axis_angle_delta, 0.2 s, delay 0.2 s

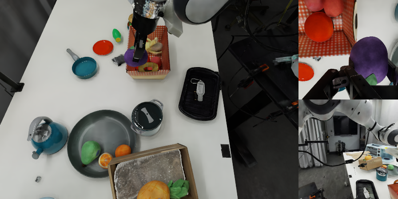R 699 -276 203, 25 -4 -97, 45 89 8, 51. Camera 838 122 677, -19 -41 -89, -90 43 0

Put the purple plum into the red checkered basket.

position: -5.6 -3.3 0.4; rotation: 0.12 0.22 -0.97 4.0; gripper: 1.1
